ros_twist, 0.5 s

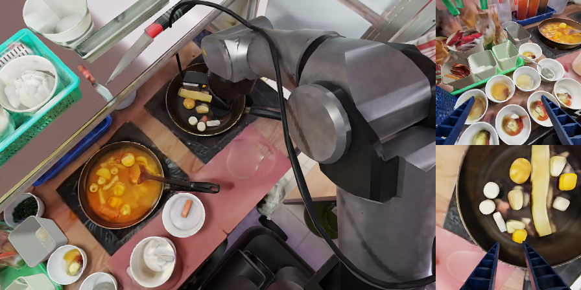R 415 -356 64, 2 10 -99, 47 -88 -8, 35. L 244 403 179, 73 -34 -59, -42 -91 0, 101. Camera 245 -159 721, 16 -17 -97, -72 -69 0

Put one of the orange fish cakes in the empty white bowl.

right_twist: {linear: {x: -0.009, y: -0.032, z: 0.004}, angular: {x: -0.18, y: 0.04, z: -0.46}}
right_gripper: {position: 0.036}
left_twist: {linear: {x: 0.000, y: 0.000, z: 0.000}, angular: {x: 0.00, y: 0.00, z: 0.00}}
left_gripper: {position: 0.101}
